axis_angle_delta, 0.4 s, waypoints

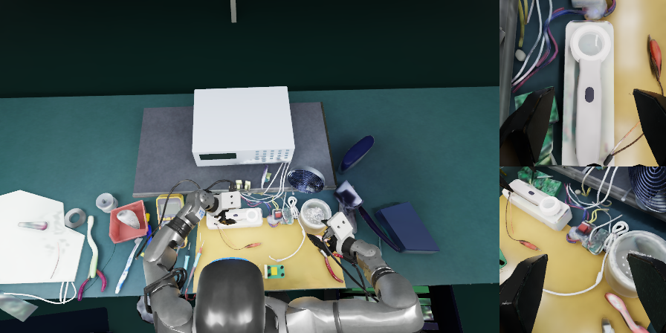R 232 -228 187, 58 57 -58, 62 -77 -14, 60. L 321 17 98, 0 -58 -81, -100 -2 2, 62. Camera 22 -18 1067, 43 -2 -90, -4 -100 0

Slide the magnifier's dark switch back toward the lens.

right position: 0.0 0.0 0.0; rotation: 0.19 0.43 0.88 0.1; gripper: 6.0
left position: -1.5 1.0 1.8; rotation: -0.77 0.31 0.55 16.3; gripper: 7.5
